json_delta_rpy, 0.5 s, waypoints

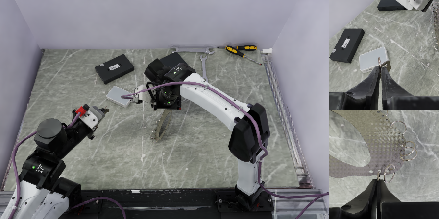R 309 -49 158, 23 12 -97, 97 -2 23, 1. L 229 184 259, 81 -58 -12, -58 -74 -35, 3. Camera -177 10 952, 51 -3 -86, -1 -100 3

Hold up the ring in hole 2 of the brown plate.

{"right": {"position": {"x": -21.4, "y": 44.5, "z": 33.0}, "rotation": {"roll": 11.5, "pitch": -2.6, "yaw": -6.1}, "grip": 0.00}, "left": {"position": {"x": 0.1, "y": -0.1, "z": -0.2}, "grip": 0.00}}
